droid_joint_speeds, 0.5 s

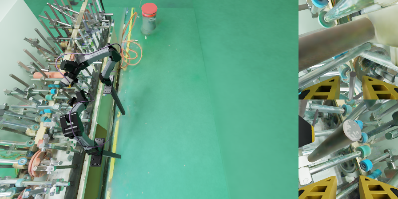R joints 31 51 51 -37 -4 -49, 243 -150 1117, 65 47 -60, 76 -32 57, 21. L joints -72 107 62 -6 -54 57, 255 -49 982, 88 -11 -46, -42 26 -87, 21. Camera -406 389 2034, 1 -42 -91, -100 -2 0

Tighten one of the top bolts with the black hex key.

[0.00, 0.00, 0.00, 0.00, 0.00, 0.00, 0.79, 0.00, 0.00, -0.01, 0.01, 0.00, 0.00, 0.78]
